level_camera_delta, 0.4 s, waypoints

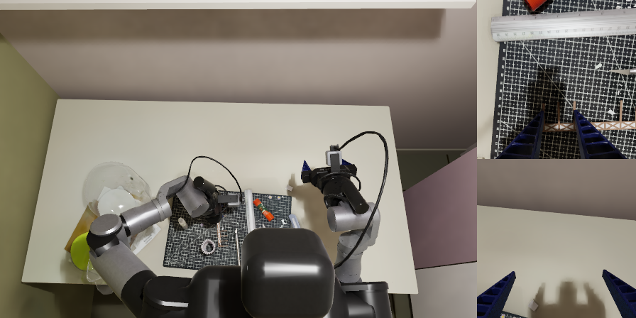R 260 1109 401, -13 56 81, 99 2 15, 103. L -72 1337 284, 35 94 3, 7 1 -100, 38. Camera 1354, -1 94 34, 100 1 0

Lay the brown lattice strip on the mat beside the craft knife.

L500502500500500500516
